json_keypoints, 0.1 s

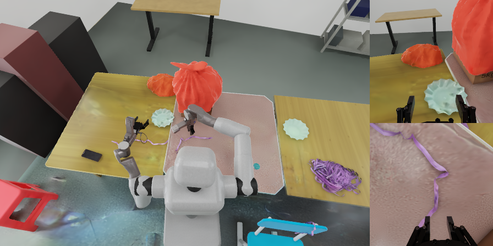R 458 14 97, -1 3 -100, 90 44 0, 28. L 471 338 255, 93 -26 -25, -28 -96 -4, 70. Camera -189 19 1307, 51 3 -86, 1 -100 -2
{"right": {"points": [459.2, 11.0, 216.5, 436.7, 3.5, 96.4, 479.6, 24.8, 96.6]}, "left": {"points": [359.1, 369.5, 284.7, 458.5, 295.1, 253.0, 483.5, 381.7, 256.3]}}

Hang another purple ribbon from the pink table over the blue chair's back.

{"right": {"points": [459.3, 11.6, 199.4, 436.6, 4.1, 79.3, 480.2, 25.7, 79.6]}}
